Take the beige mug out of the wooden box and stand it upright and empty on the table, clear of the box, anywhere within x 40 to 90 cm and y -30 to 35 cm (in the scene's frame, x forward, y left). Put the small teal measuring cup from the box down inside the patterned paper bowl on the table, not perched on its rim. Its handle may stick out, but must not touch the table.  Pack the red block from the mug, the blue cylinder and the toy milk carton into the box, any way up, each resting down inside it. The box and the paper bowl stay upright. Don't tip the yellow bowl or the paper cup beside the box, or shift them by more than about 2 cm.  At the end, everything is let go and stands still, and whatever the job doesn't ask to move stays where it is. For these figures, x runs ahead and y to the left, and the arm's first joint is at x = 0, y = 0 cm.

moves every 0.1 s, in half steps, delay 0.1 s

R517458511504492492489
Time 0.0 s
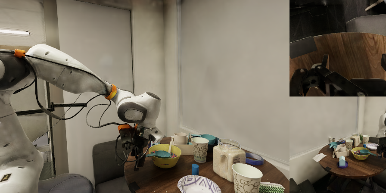C504 R485589416473594520477474594088e399483361

R534414524505484485489
R554382538507476478480
R562364543508472476489
R575370548508470474479
R583382549506470475488
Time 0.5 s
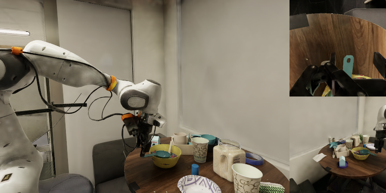C504 R494573423482596523466472590067e399483361

R583408547503472480479
R583434547503474484488
R583452547500476487490
R563472533499480492500
R563476535499482492490
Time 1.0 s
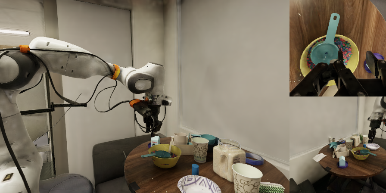C504 R508557432493596526450473583044e404483364

R567476538498480490490
R576470545500480487490
R562476537500482489500
R565482540500482489494
R573486544502482487494
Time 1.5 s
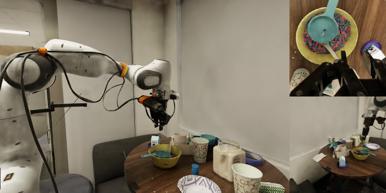C504 R518552439497596528442476578034e412484368

R583484553503480484495
R569490545502484489500
R573494548502484489500
R578496553503482486500
R587496560505480483500
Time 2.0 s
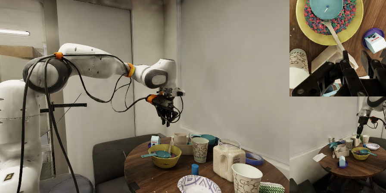C504 R530550447502596529433480571028e421487374

R569498550504484488500
R570504553506484487500
R576506558506482487500
R582508564507480485500
R568508554507484489500
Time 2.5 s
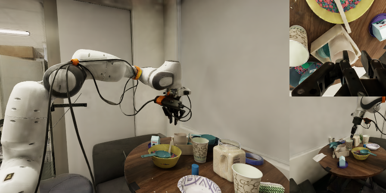C504 R543550455508595531425485565028e430491380

R570514558509484488500
R573518561508482487500
R579520567509480484500
R564518554509484488500
R563526556509484488500
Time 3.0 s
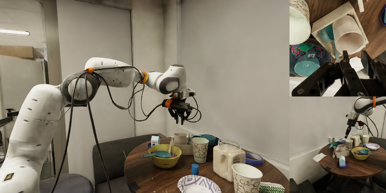C504 R554553464513593534419490557028e439498386

R565530557510482488500
R568534560510482486500
R559530551509484488500
R553530547509486488500
R545528541507486491500
